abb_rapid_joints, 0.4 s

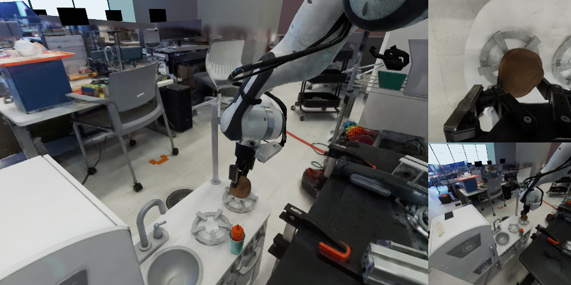R joints -9 82 -5 -73 29 153 -40, 633 -131 85, 4 14 -99, -8 99 14, 58. Camera 270 427 631, 57 -65 -49, -75 -66 0
MoveAbsJ [-8.6,81.9,-5.0,-72.8,29.0,152.6,-39.8], vmax, fine, tool0;
g_MoveTo 58.0;

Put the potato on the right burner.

MoveAbsJ [-8.6,82.0,-4.9,-72.9,29.3,153.0,-39.9], vmax, fine, tool0;
g_MoveTo 18.5;
